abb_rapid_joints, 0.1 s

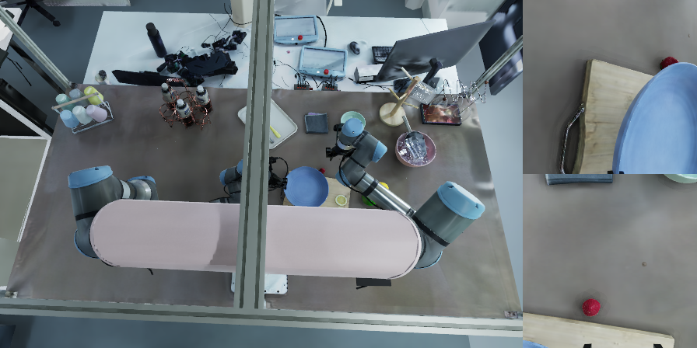R joints 52 -72 112 -99 123 48, 485 -360 180, -1 0 -100, -1 -100 0, 58. L joints -23 -136 -83 -132 -111 -85, 358 -109 106, 0 -57 -82, -1 -82 57, 4. Camera -142 -28 1608, 35 2 -94, 3 -100 -1
T_ROB_R: MoveAbsJ [52.1,-72.0,111.9,-98.8,122.5,47.7], vmax, fine, tool0;
T_ROB_R: g_MoveTo 57.6;
T_ROB_L: MoveAbsJ [-23.1,-135.5,-82.8,-131.9,-111.4,-84.7], vmax, fine, tool0;
T_ROB_L: g_MoveTo 3.7;

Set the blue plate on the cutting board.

T_ROB_R: g_MoveTo 57.8;
T_ROB_L: MoveAbsJ [-22.3,-136.3,-83.1,-131.1,-110.7,-84.9], vmax, fine, tool0;
T_ROB_L: g_MoveTo 0.0;
